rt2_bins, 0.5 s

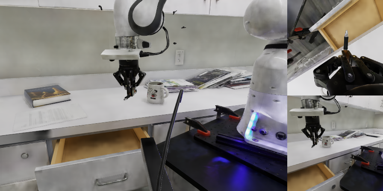R 421 206 129, -1 -3 -100, 83 55 -3, 11. Camera -166 613 334, 74 -60 -29, -63 -78 0

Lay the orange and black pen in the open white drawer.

0 117 163 101 129 128 111 255
